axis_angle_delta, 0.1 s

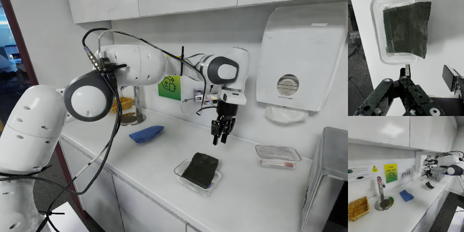R 614 -241 172, -23 2 -97, 97 -6 -23, 53. Camera 48 -543 578, 65 63 -42, 68 -73 -4

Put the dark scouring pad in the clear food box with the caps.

position: 0.1 -0.1 0.0; gripper: 5.3
